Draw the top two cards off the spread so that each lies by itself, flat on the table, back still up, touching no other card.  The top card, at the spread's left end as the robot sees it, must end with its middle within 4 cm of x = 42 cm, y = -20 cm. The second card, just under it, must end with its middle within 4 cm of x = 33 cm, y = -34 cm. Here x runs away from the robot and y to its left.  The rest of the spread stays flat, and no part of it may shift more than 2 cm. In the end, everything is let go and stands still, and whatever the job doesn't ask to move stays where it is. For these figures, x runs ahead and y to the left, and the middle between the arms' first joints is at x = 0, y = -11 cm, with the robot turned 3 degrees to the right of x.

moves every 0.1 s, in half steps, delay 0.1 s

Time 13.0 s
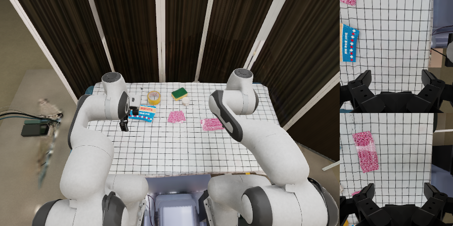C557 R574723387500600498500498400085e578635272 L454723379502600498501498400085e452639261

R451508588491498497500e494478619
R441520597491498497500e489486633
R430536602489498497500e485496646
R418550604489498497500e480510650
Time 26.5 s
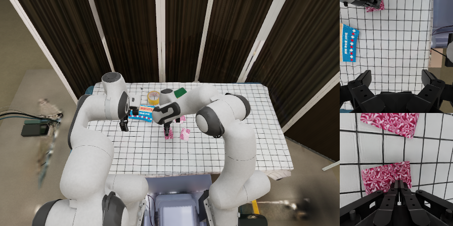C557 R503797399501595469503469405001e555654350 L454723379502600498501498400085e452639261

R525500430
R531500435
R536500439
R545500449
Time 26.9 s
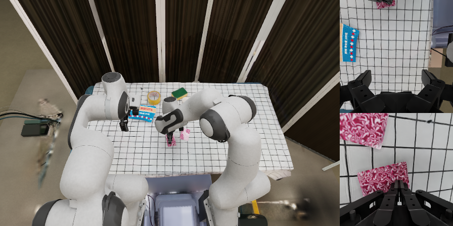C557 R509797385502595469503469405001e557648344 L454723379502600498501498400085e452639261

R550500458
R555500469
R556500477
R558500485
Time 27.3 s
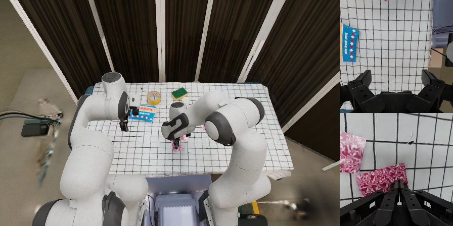C557 R519797377501595469503469405001e561644339 L454723379502600498501498400085e452639261

R560500491
R559500495
R558500497
R556500500
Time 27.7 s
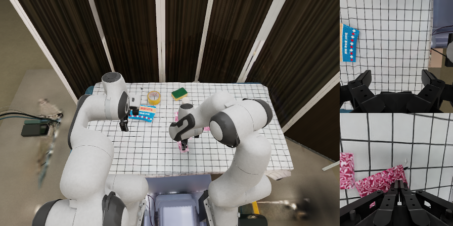C557 R529797375501595469503469405001e564642336 L454723379502600498501498400085e452639261

R557500502
R556500506
R556500506
R556500506
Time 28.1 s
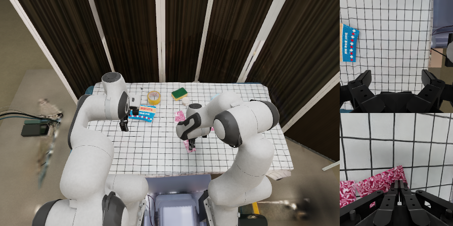C557 R542797376501595469503469405001e568640335 L454723379502600498501498400085e452639261

R558500506
R557500508
R557500508
R557500508
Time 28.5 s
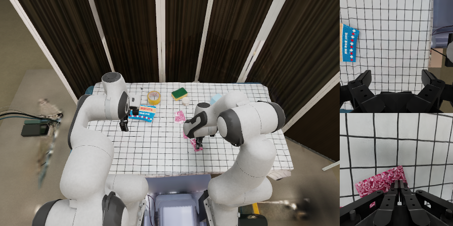C557 R552797377501595469503469405001e571640334 L454723379502600498501498400085e452639261

R556500506
R550500506
R543500504
R532500503
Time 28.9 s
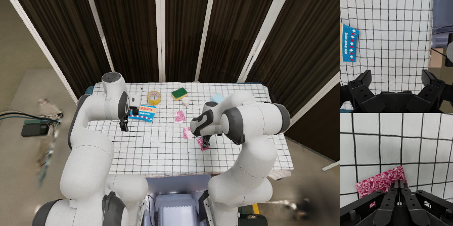C557 R564797379501595470503470405001e574639334 L454723379502600498501498400085e452639261

R526500503
R515472502
R506444500
R499452498
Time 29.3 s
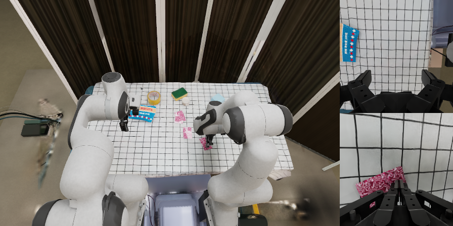C557 R568794380501595470503470405001e576639333 L454723379502600498501498400085e452639261

R496482495
R499512496
R501506502
R501498504
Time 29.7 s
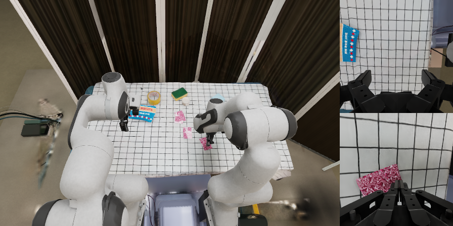C557 R568790380501595469503469405001e576636328 L454723379502600498501498400085e452639261

hold
hold
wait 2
R499474498502500499540
R499452498502500499540
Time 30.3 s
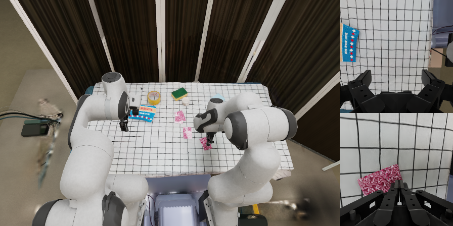C557 R568789380501595470503470405003e576636326 L454723379502600498501498400085e452639261

R499424498500500500540
R499420498498500501540
R500420500500500500540
R500420500500500500540
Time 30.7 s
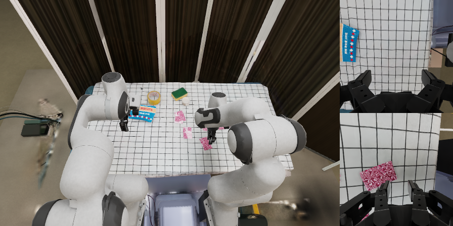C557 R568775380501595470503470405037e575632314 L454723379502600498501498400085e452639261

R499434498500500500540
R498450501498500501534
R501478502499500498525
R500496500499500498516
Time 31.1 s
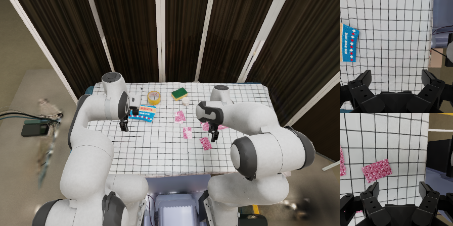C557 R568762380501595470503470405074e575631303 L454723379502600498501498400085e452639261

R500504500500500500507
R501502502
hold
hold
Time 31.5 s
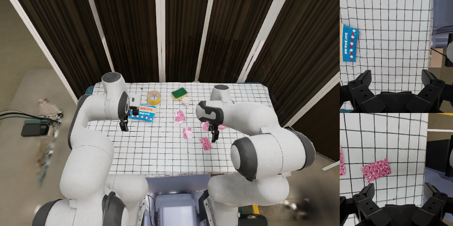C557 R568762380501595470503470405085e575630303 L454723379502600498501498400085e452639261

hold
hold
hold
hold
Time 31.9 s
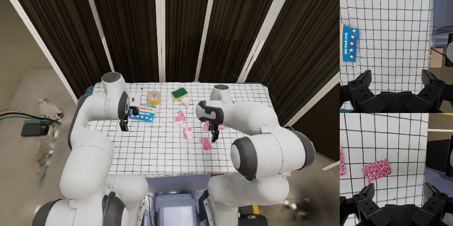C557 R568762380501595470503470405085e575631303 L454723379502600498501498400085e452639261

hold
hold
hold
hold
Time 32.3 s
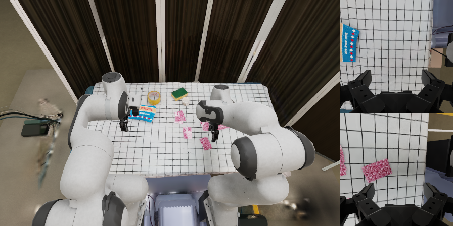C557 R568762380501595470503470405085e575631303 L454723379502600498501498400085e452639261

hold
hold
hold
hold
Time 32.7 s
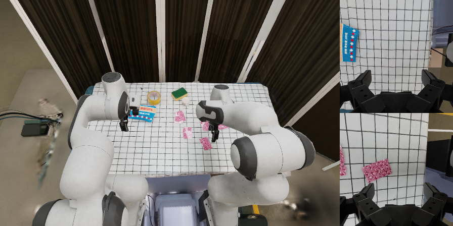C557 R568762380501595470503470405085e575631303 L454723379502600498501498400085e452639261

hold
hold
hold
hold
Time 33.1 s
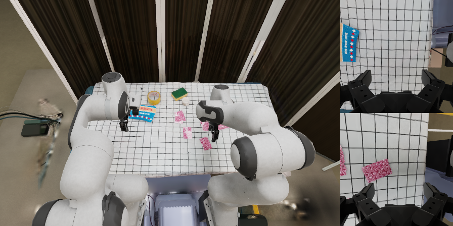C557 R568762380501595470503470405085e575631303 L454723379502600498501498400085e452639261

done
